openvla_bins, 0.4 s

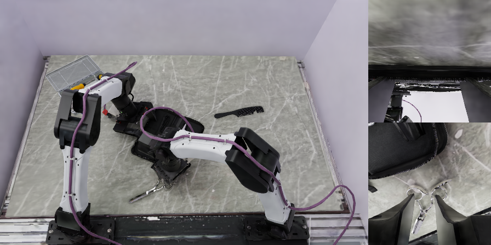R -63 193 975, 3 45 89, 69 64 -35, 28. L -137 22 1082, 31 60 73, 35 -79 50, 88. Camera 960, 4 -51 -86

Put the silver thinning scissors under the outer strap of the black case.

130 134 135 126 131 124 78 128 128 128 128 128 128 255
